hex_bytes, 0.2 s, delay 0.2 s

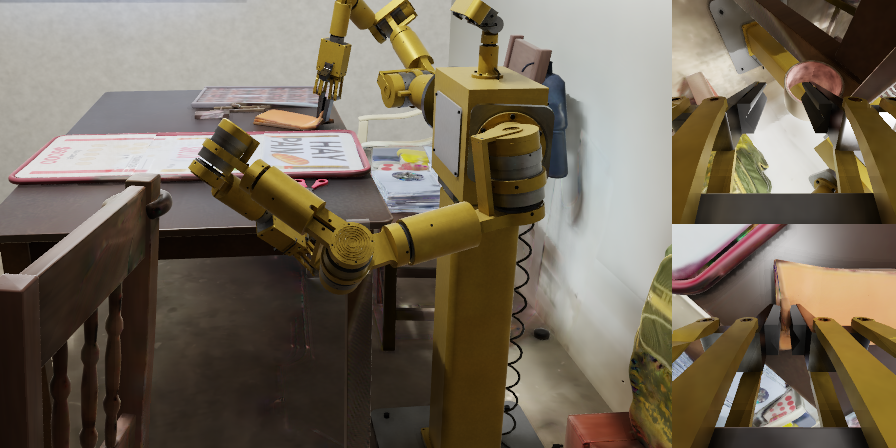R -38 495 2320, -18 98 10, -84 -20 50, 9. L 0 600 1430, 57 63 52, -11 -57 81, 39. Camera 542, 0 34 94, 100 0 0

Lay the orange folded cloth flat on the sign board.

8008047F5800800800FFF8008008008008008008FA
